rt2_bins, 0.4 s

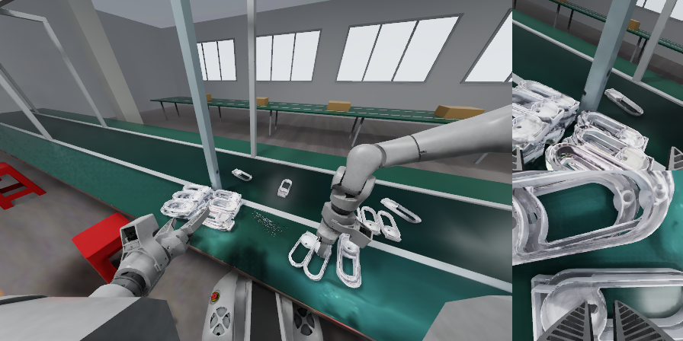R 180 -227 44, 1 0 -100, -77 64 -1, 19. L 215 256 207, 94 -2 -35, 10 -95 30, 119. Base. Camera -117 26 611, 84 0 -55, 0 -100 0

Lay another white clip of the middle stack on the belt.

0 128 128 127 128 128 129 242 128 128 128 128 128 128 3 128 128 128
